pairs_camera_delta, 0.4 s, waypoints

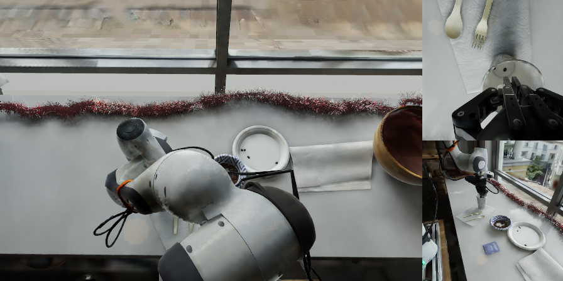R -200 129 995, -1 46 89, -95 28 -16, 10. Camera 1039, 0 -46 -89

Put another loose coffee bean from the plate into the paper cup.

position x=+1 y=+0 z=-2 rotation rx=+0.0 ry=+0.5 rz=-0.3 grip=+21
